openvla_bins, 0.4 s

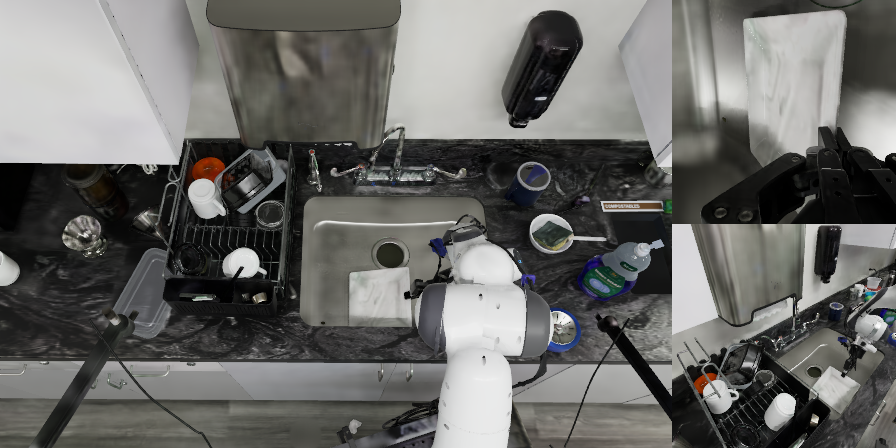R 209 204 1483, -69 32 65, 72 32 61, 5. Camera 1330, 0 -45 -89

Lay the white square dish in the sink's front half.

138 135 141 127 127 129 50
